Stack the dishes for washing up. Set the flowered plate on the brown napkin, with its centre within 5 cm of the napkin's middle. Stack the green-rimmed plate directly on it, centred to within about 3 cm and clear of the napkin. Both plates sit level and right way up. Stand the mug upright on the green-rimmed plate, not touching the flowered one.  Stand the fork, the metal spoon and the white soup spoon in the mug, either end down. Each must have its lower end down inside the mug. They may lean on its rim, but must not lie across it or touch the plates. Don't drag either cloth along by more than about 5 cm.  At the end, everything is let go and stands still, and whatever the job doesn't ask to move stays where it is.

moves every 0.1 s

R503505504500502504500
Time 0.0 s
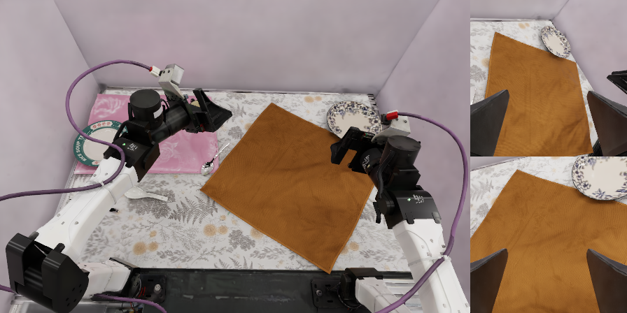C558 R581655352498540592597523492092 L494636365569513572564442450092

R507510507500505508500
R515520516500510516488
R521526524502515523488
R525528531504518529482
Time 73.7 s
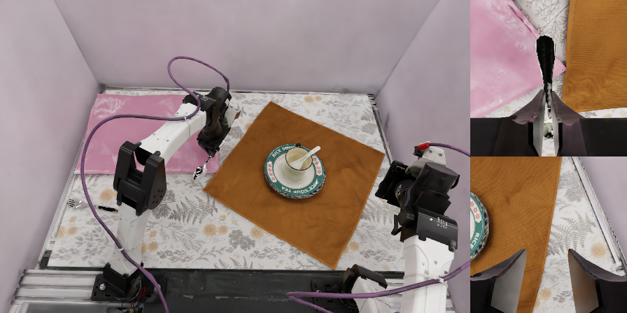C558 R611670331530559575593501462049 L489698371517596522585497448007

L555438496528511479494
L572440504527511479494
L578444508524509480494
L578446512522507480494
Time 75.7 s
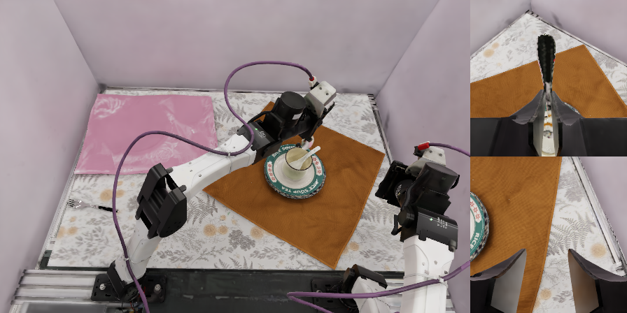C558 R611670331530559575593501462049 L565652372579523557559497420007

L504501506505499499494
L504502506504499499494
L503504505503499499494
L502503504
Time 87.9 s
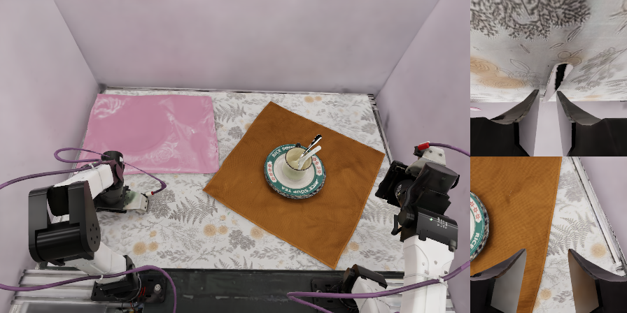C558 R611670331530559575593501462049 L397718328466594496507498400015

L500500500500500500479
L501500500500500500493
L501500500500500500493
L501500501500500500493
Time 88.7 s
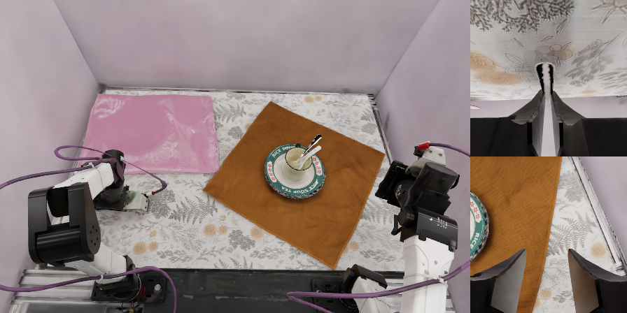C558 R611670331530559575593501462049 L398714328467594494507497400008

L539440515508495489493
L557440514508494485493
L574448511506492479493
L582455507506489475493
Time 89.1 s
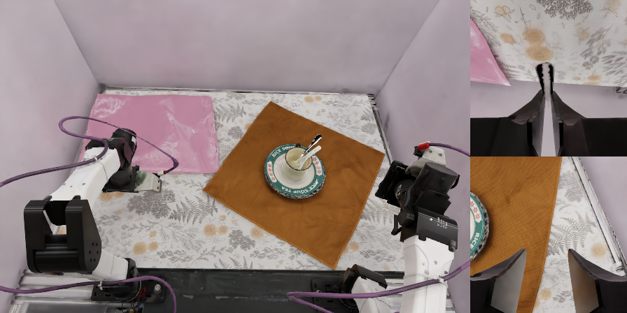C558 R611670331530559575593501462049 L414698336477597504508506400008

L585462505505487474493
L587466505505486473493
L589468507505486473493
L590471510505486473493
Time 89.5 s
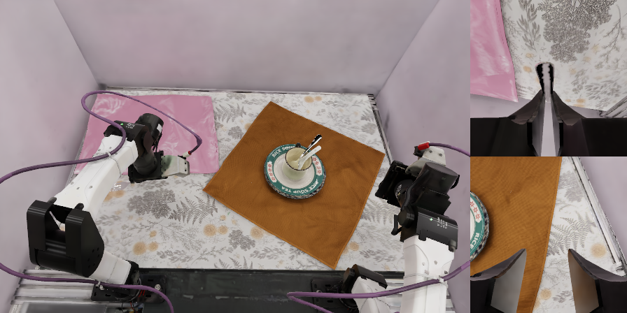C558 R611670331530559575593501462049 L440688340498599510517511402008

L590472513505486474493
L591471515505486474493
L591469517506486473493
L591467520507487472493
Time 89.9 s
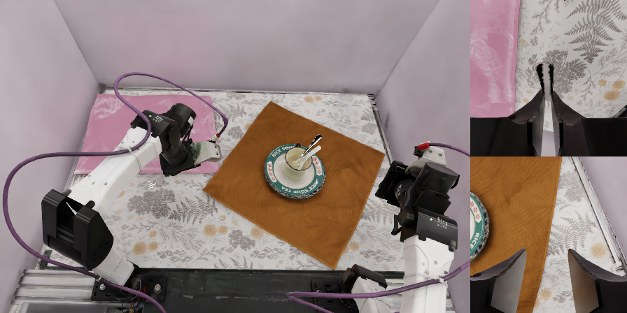C558 R611670331530559575593501462049 L466682343516597516528511405008

L592466522508487472493
L594465525509488472493
L596463527509488471493
L596462527510489471493
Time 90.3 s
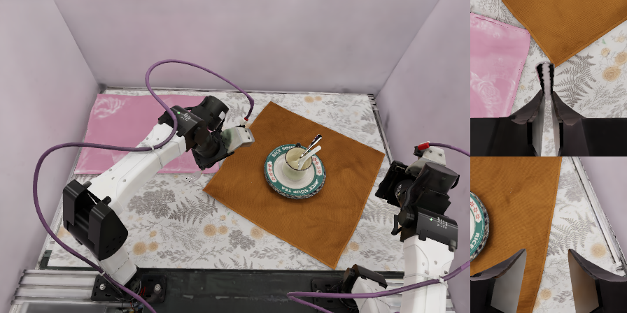C558 R611670331530559575593501462049 L492676348533591524539510408008

L595459528510489470493
L596457529511489470493
L596454530512489469493
L596452531513489468493
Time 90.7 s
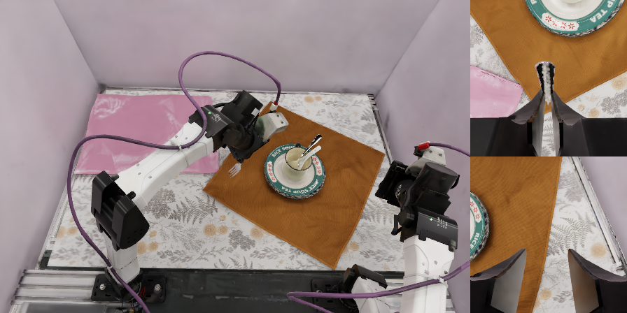C558 R611670331530559575593501462049 L519670353549580533548507413008

L589452530512489471493
L582450530512490473493
L570451527511491476493
L558455523510492479493
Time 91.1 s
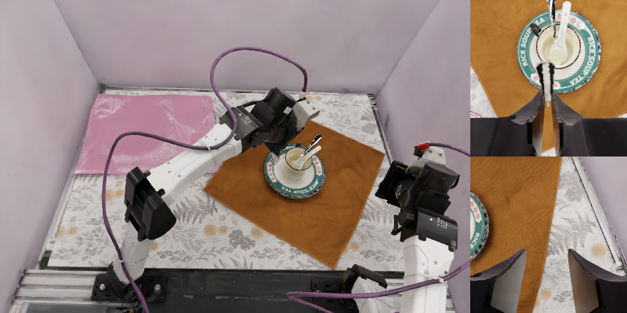C558 R611670331530559575593501462049 L543664359560568542555503417008

L541460518508494482493
L531463515508495485493
L519467512507497488493
L513469510507498490493
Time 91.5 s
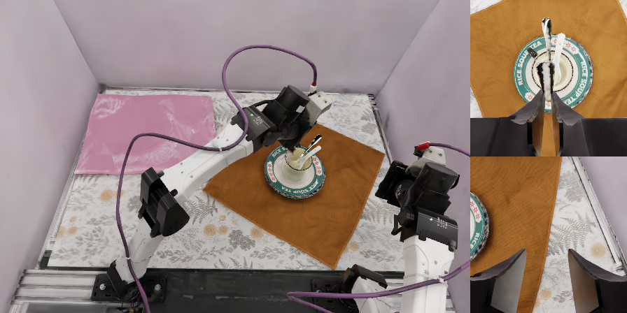C558 R611670331530559575593501462049 L550661362563562546559500419008

L510471507506499491493
L508472506506499491493
L509473506506500491493
L509473506506500492493
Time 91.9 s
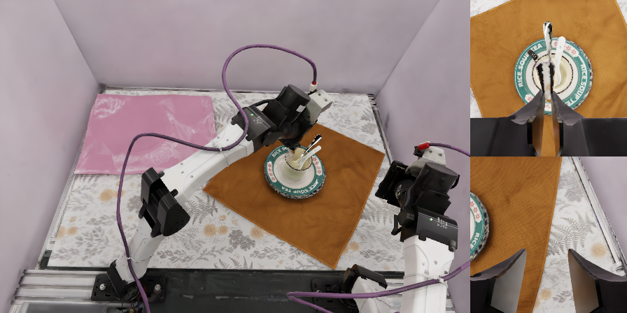C558 R611670331530559575593501462049 L551660362563561548560500420008

L508474505506500493493
L506479503504500494493
L503491502502500497493
hold
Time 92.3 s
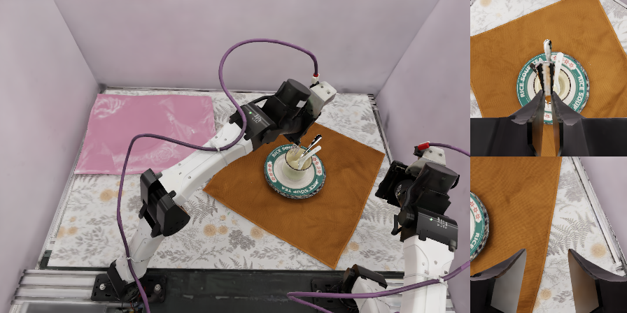C558 R611670331530559575593501462049 L553653364567554550560500420008

L499502499
L499503499
L499503499
L499503499
L499503499
L499502499
L499502499
L499502499
L499503500
L499502500
L499502500
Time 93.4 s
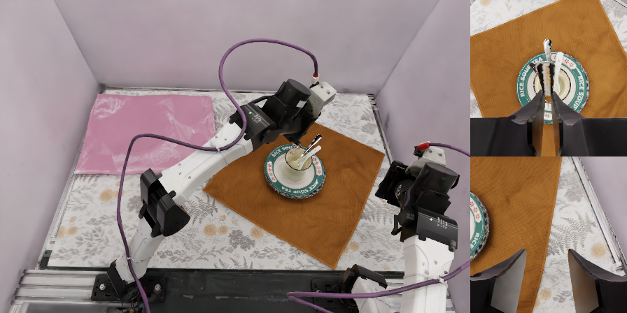C558 R611670331530559575593501462049 L553654363567555550560500420008

hold
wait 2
L505508503
L510516506
L516525509
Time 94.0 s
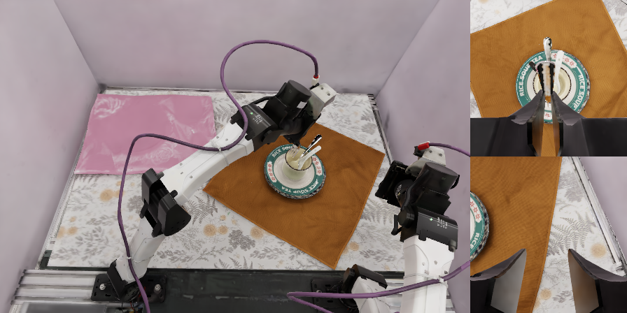C558 R611670331530559575593501462049 L554656364566556550560500420008

L520530510
L522531510
L521531509
L514533507
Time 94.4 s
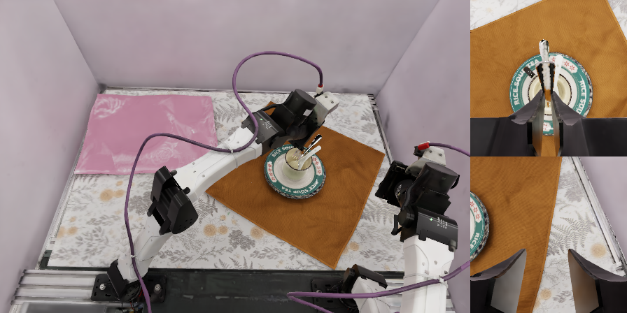C558 R611670331530559575593501462049 L559666366566557549560500420008

L508537504
L502536501
L499525499504500496493
L501502500506500493493
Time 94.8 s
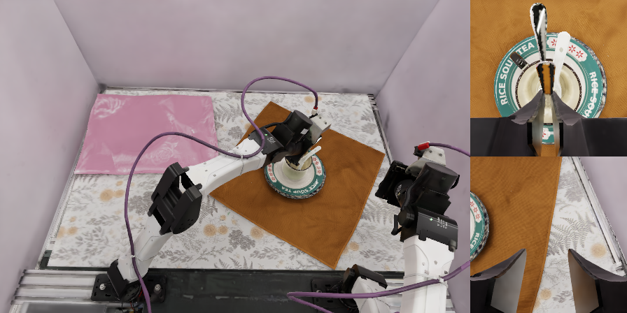C558 R611670331530559575593501462049 L558687365562563546560500420008

L502484501508500491493
L501475501507500492493
L501475501506500493493
L501474501505500494493
